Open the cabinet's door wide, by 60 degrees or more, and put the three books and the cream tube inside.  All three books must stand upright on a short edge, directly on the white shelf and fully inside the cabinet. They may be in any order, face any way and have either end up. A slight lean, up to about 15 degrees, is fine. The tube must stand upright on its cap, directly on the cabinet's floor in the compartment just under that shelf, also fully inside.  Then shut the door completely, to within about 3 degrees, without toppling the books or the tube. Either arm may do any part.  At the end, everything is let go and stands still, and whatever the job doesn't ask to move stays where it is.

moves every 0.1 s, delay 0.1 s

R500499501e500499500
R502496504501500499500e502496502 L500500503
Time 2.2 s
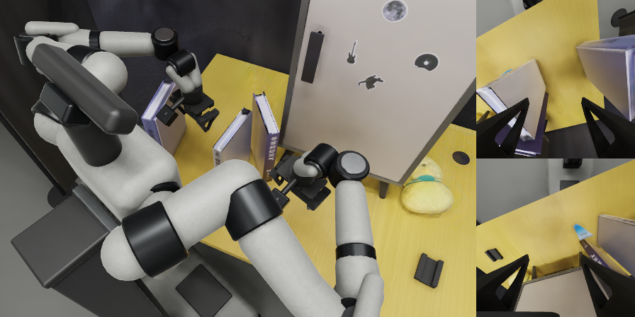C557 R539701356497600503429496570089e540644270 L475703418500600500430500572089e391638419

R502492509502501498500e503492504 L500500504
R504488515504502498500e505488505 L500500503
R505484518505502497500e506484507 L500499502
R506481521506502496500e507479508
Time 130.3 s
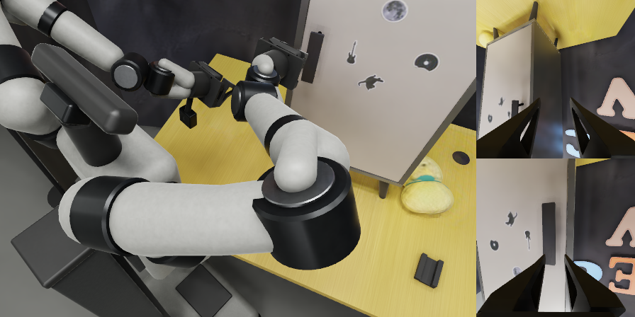C557 R536629402559534573422500563032e516575285 L499660413562554557432500573049e393586399

R495496498
R496498497
R497498496
R497498496
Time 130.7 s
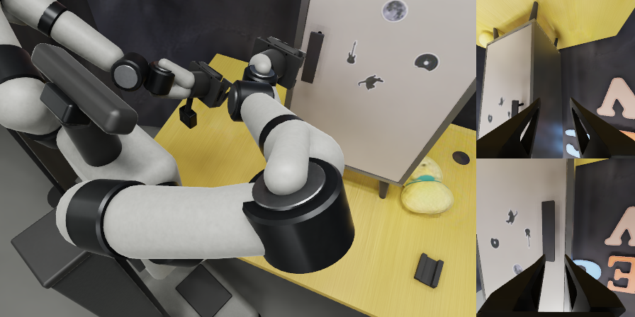C557 R535627401559533573422500563032e515574284 L499660413562554557432500573049e393586399

R497499497
R498500499e494496500
Re494496501
hold
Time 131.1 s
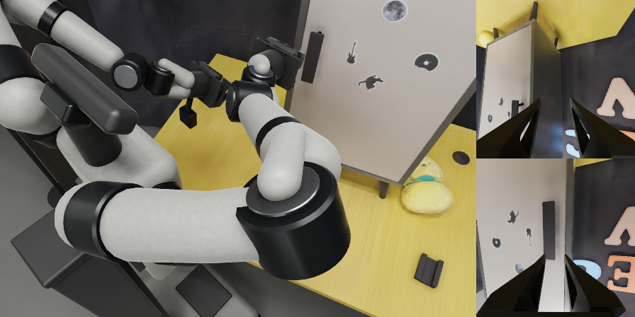C557 R534627400559535573422500563032e513573283 L499660413562554557432500573049e393586399

hold
hold
hold
hold
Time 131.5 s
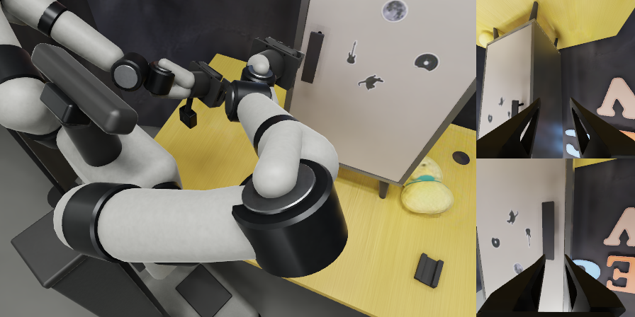C557 R534627401559534573422500562032e513573283 L499660413562554557432500573049e393586399

hold
hold
hold
hold
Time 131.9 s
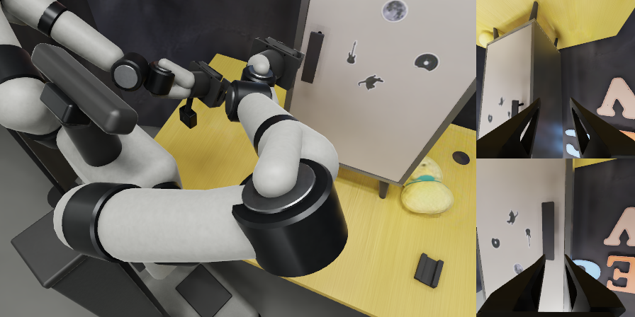C557 R534627401558534573422500562032e513573283 L499660413562554557432500573049e393586399

hold
hold
hold
hold
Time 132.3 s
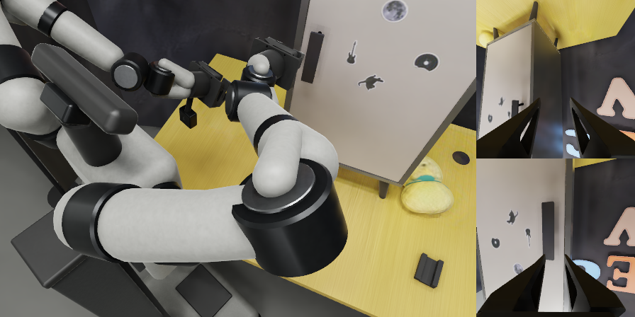C557 R534627401558534573422500562032e513573283 L499660413562554557432500573049e393586399

hold
hold
hold
hold
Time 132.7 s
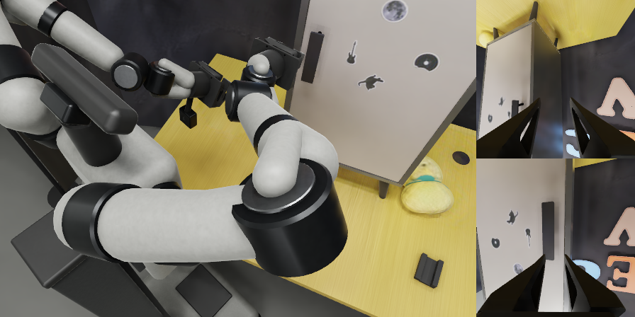C557 R534627401558534573422500562032e513573283 L499660413562554557432500573049e393586399

done
